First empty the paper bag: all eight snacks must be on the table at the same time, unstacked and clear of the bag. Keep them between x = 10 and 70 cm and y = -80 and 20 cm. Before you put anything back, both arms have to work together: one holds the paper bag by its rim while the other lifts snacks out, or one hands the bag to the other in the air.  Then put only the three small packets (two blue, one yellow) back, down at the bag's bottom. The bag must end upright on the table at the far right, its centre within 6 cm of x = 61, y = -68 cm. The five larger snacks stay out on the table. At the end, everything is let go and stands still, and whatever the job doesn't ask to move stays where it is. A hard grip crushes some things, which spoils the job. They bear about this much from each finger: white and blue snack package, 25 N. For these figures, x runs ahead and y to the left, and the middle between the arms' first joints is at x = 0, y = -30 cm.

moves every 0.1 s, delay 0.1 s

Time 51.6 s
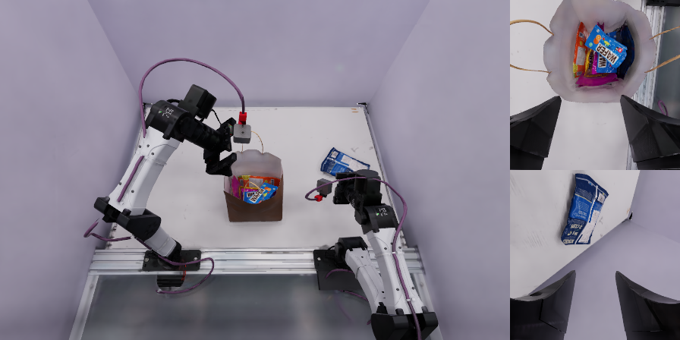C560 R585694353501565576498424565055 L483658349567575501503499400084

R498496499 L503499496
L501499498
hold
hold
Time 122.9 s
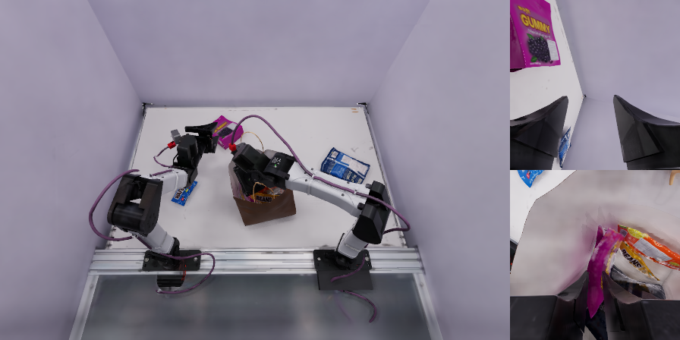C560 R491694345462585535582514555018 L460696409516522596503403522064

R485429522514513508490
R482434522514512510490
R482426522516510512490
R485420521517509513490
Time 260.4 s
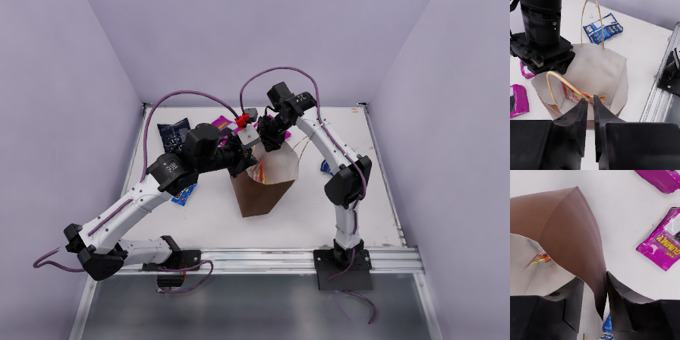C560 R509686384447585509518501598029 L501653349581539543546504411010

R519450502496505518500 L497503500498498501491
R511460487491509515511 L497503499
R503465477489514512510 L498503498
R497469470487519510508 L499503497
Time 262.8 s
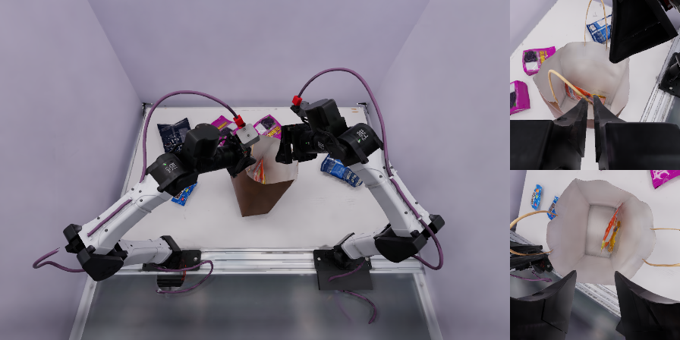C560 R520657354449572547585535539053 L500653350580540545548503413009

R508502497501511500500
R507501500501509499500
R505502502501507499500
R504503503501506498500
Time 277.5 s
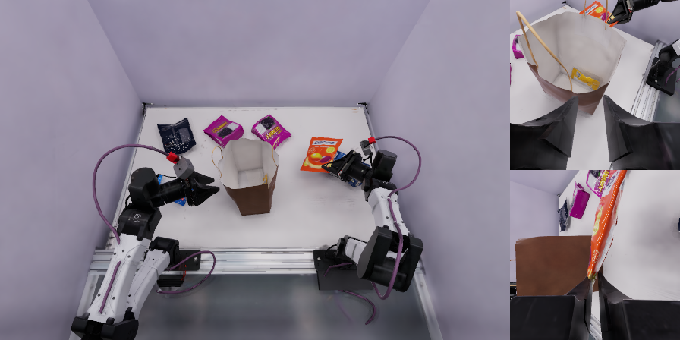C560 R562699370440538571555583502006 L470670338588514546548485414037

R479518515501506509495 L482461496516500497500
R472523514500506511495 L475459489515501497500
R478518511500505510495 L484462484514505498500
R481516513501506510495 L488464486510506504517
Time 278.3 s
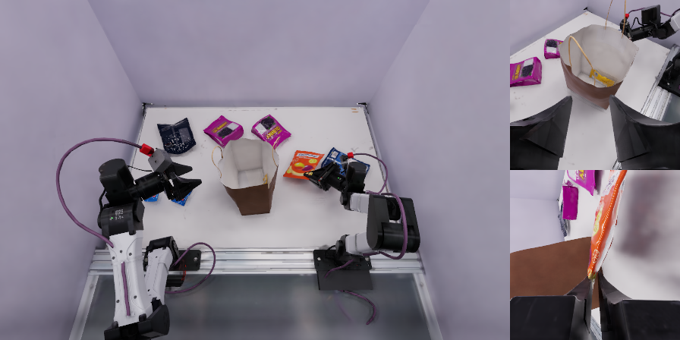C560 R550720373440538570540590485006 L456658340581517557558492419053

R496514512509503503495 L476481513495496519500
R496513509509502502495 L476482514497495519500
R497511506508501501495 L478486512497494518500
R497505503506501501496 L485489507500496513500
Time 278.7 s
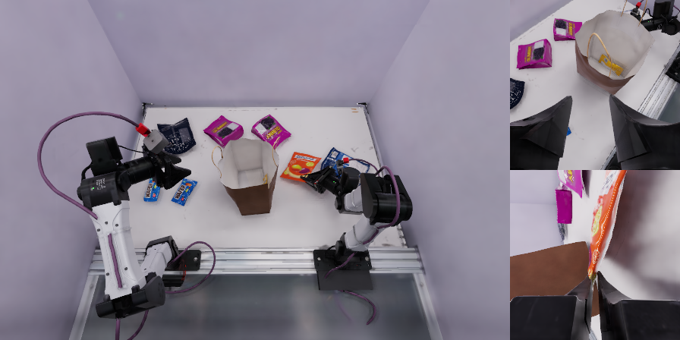C560 R549728375441535572537592486005 L449654345574536557563492423053

R497501501504501501540 L487487507502496511500
R497498499503501501540 L489487508503497510500
R496497499502501501539 L489483510504497509500
R496497498502500501507 L490482512506498508500
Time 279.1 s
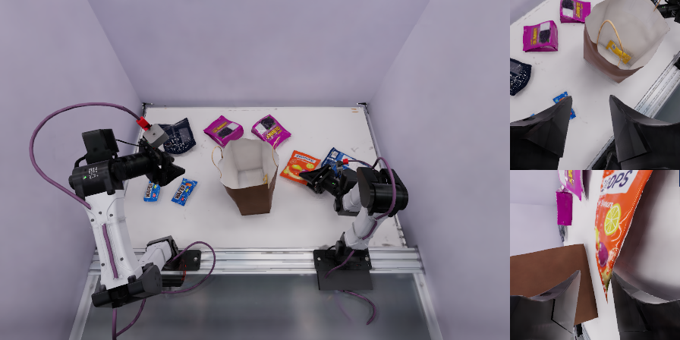C560 R549729376441533574537592489043 L444654346567547558568493427053

R496497498 L491484513506498507500
R496498498 L492484512506499507500
R498499499 L493482512506499507500
L493480512507499506500
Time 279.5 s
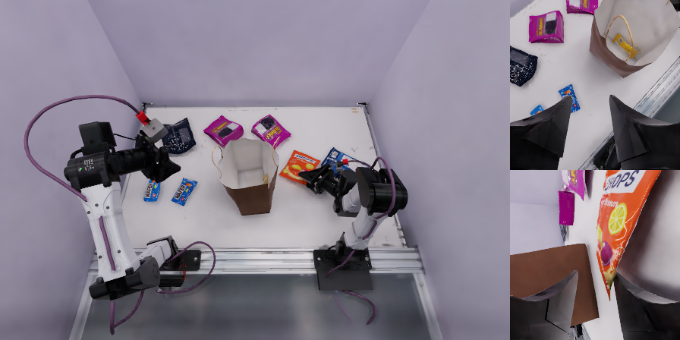C560 R548728376441532574537593490049 L441653348562553558570494429053

L496483511508500505500
L499485509508501503500
L501485508509501502500
L502483507510502502500
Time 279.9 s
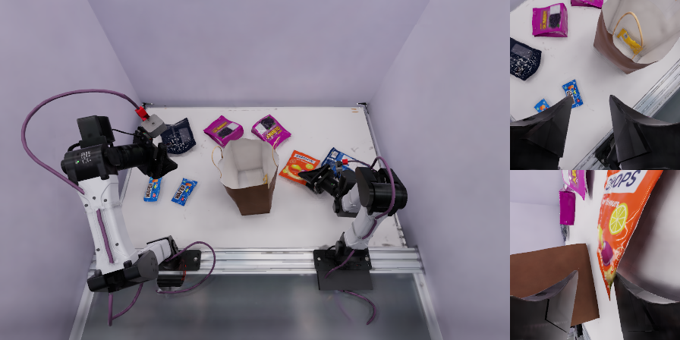C560 R548728376441531574536593490049 L439653349559557557572494431053

L503483508510502502500
L503482508510502501500
L503484508510502501500
L501487508508501501500
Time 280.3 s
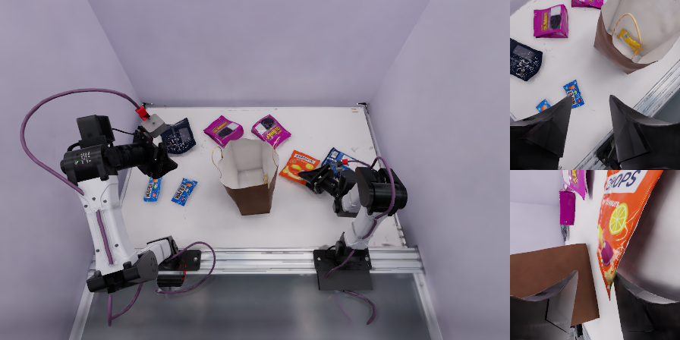C560 R548728376441531574536593490049 L439652349559557558572497430053

L501491506506501500500
L502493504504501500500
L501496502
L502498500
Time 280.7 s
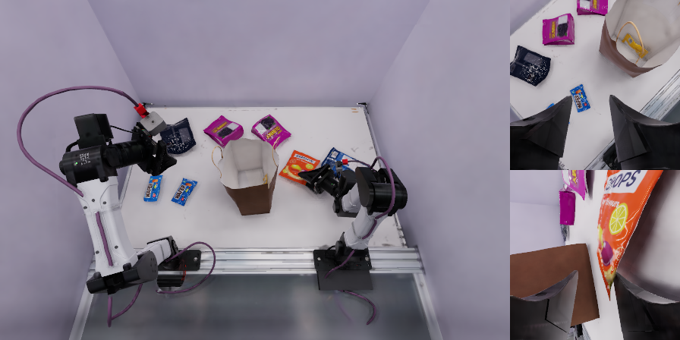C560 R548728376441531574536593490049 L439649351558554561571502430053

hold
L502500498
L501500498
hold
hold
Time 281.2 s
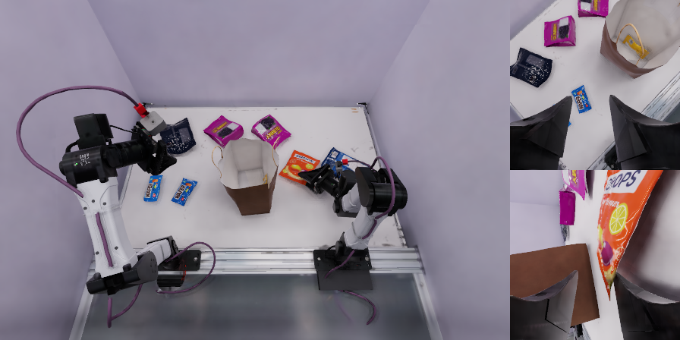C560 R548728376441531574536593490049 L439649351558553561571503430053

hold
hold
hold
R509498489 L489496507496496506500
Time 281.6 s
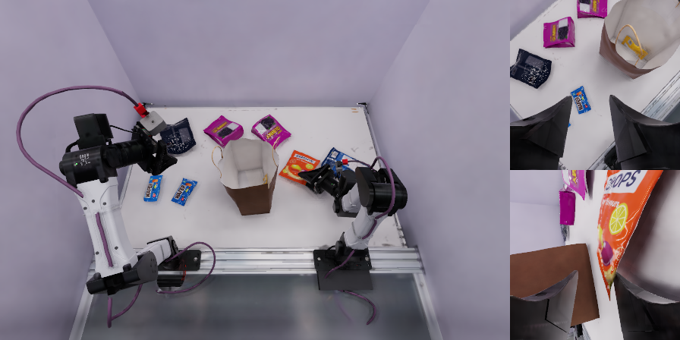C560 R548728376441531574536593490049 L440648351559553561571503429053

R517495477 L478490515492492512500
R519481473 L478492514493492512500
R517464477 L482504510492493509500
R508461484503497499500 L488518501490495506500
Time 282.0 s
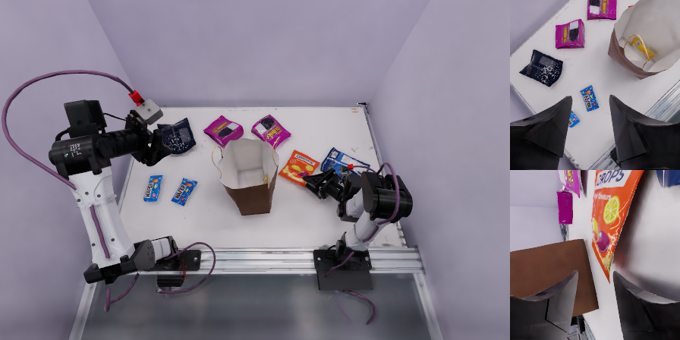C560 R553726371443532576535593488049 L437642355554556563573507432053

R502464485500495498500 L493513495493496505500
R499472485494494498500 L495510497496497504500
R499469487493494497500 L495508498497498503500
R499474492495495497500 L495506499498498503500
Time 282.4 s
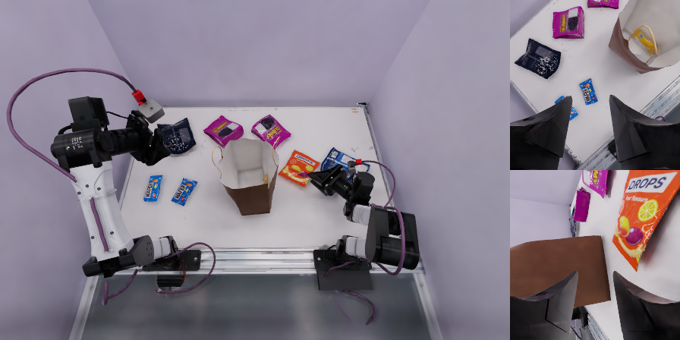C560 R554712368441528576537593495049 L435645355551561561574506433053

R493476491496491493500 L497505499
R487480491496487489500 L498505500
R482477492499484484500 L500503500
R477473493505480481500
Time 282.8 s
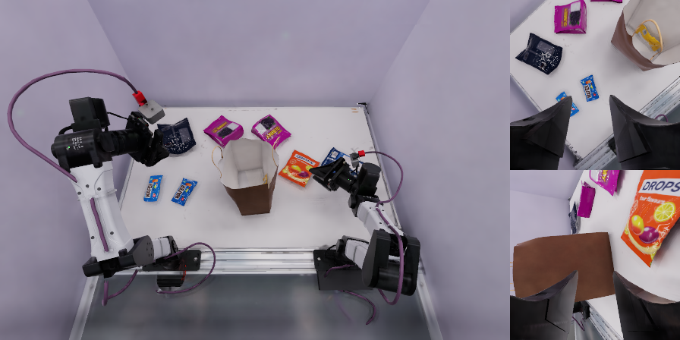C560 R553703367439532572544590497049 L434646355548563561575506434053

R475479490506479480500
R478487489505480479500
R480489488506481479500
R481489487507481480500
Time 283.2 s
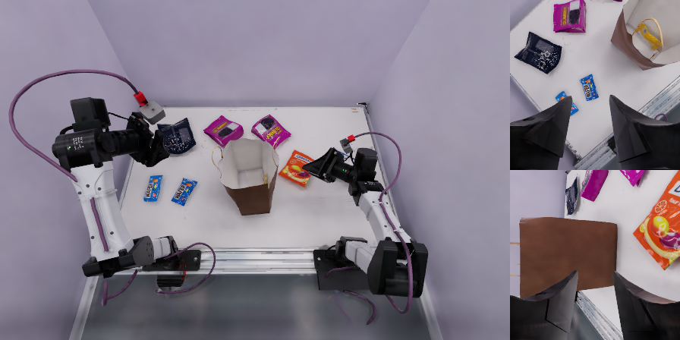C560 R545694366431538561557581515049 L434646354548563560575506434053

R482488485508480480500
R483487483508480480500
R484485481509479481500
R485485480509479481500
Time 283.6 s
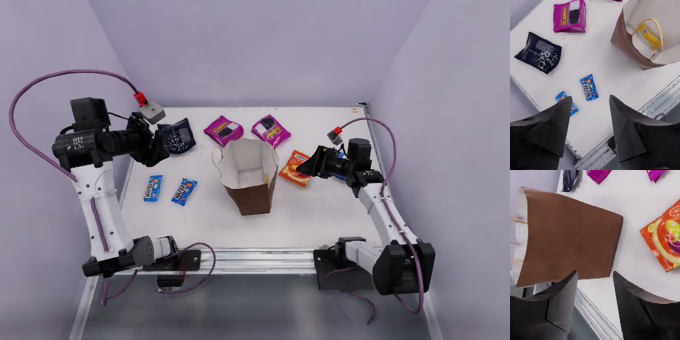C560 R539689362426544551565568534049 L434646354548563560575506434053

R487485477509479482500
R488485475509478482500
R490485473510478483500
R491485471510478483500
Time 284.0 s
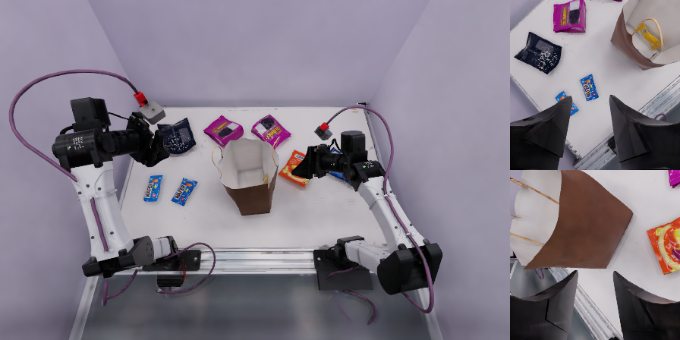C560 R534682357424551540564554554049 L434646354548563560575506434053

R493485470510477484500
R494484468510477484500
R497484468510477485500
R498484466510476486500
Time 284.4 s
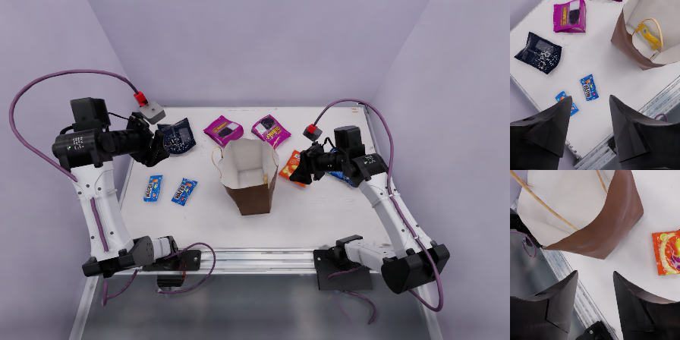C560 R530676350423557529556539573049 L434646355548563560575506434053

R499485466510476487500
R500485466510475487500
R497487469510474488500
R494487471509474488500
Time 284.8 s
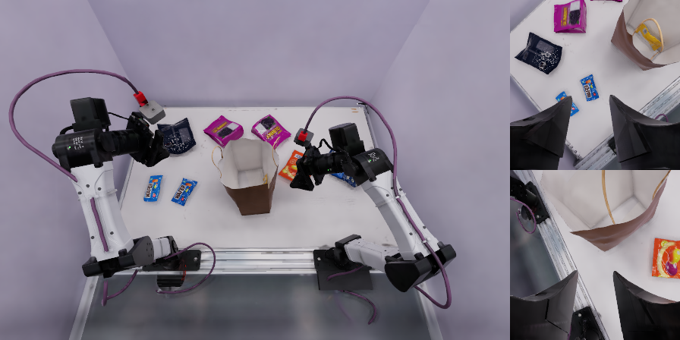C560 R528670341423562518541525588049 L434646355548563561575506434053

R489489477509474489500
R485491481508474489500
R479493489508474490500
R474494495508474490500
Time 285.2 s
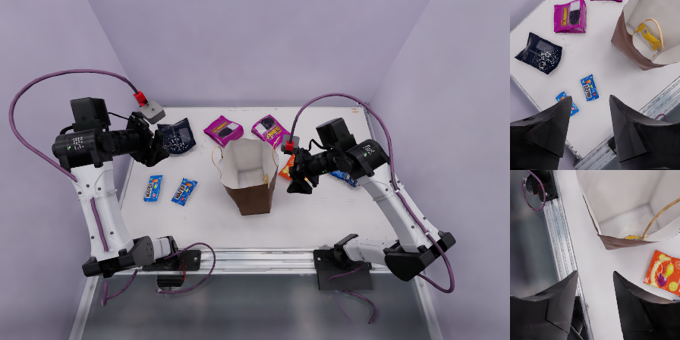C560 R522666336426567505518513597049 L434646355548563561575506434053

R471496500507475491500
R473497501506477493500
R478497500505481494500
R489497497504486495500
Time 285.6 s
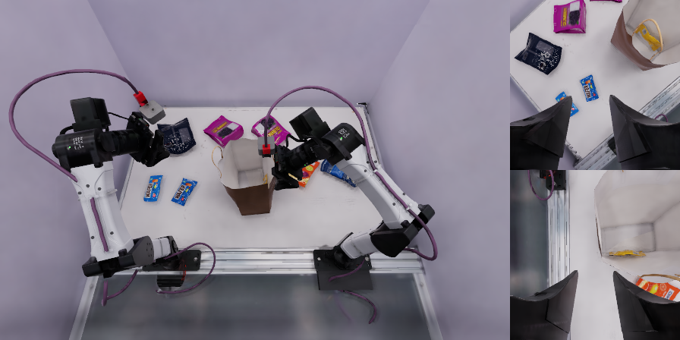C560 R511665338431572492495507600049 L434646355549563561575506434053

R492496496503488496500
R494496495503490496500
R493497496502490497500
R493499496501491497500
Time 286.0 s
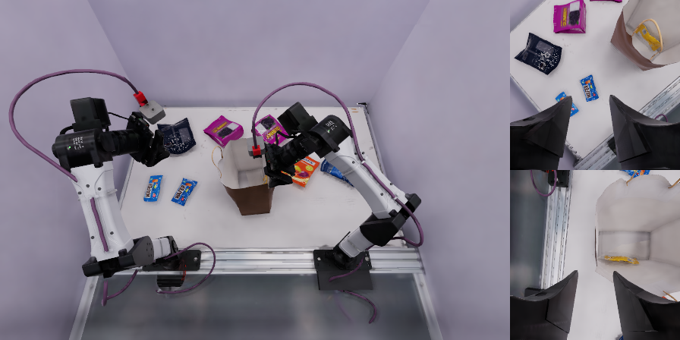C560 R507664339433574487485503599049 L434646355549563561575506434053

R495499496501492497500
R495497495501492497500
R494497494501492497500
R495497494501492497500
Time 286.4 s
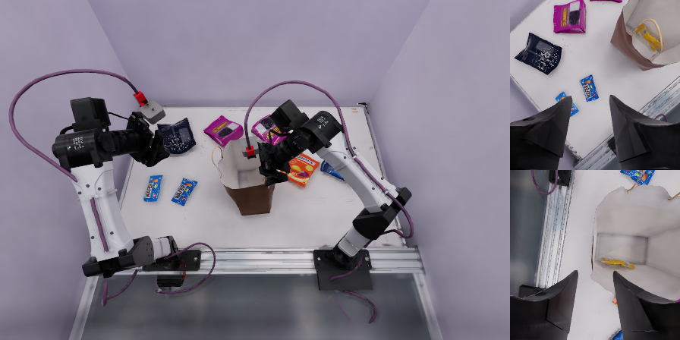C560 R504665340435575485479502598049 L434646355549563561575506434053

R498499494500494497500
R502499494500495497500
R504499493499497497500
R504498493500497498500
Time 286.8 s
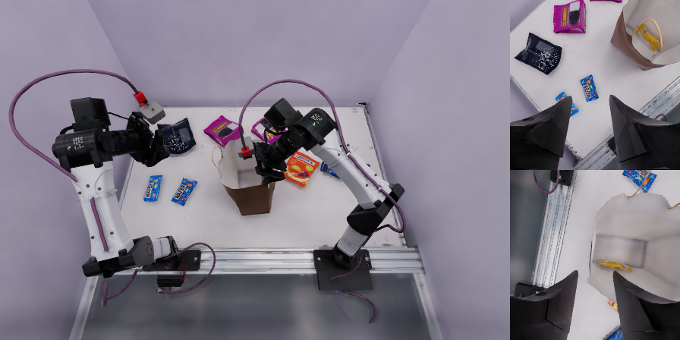C560 R502665340437575482475501597049 L434646355549563561575506434053

R503498493
R503499493
R503498494
R502499496
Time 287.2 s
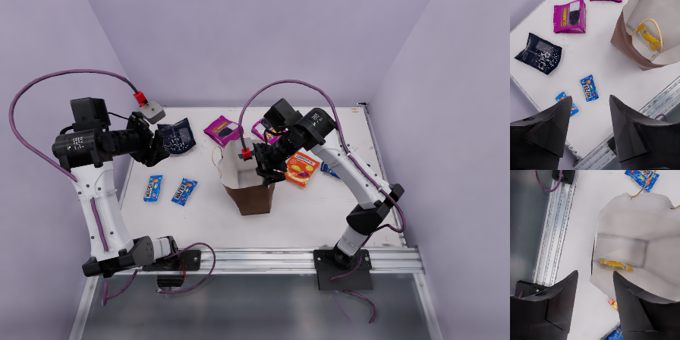C560 R502664339438576482473502596049 L434646355549563561575506434053

R502500498
R500501499
hold
hold
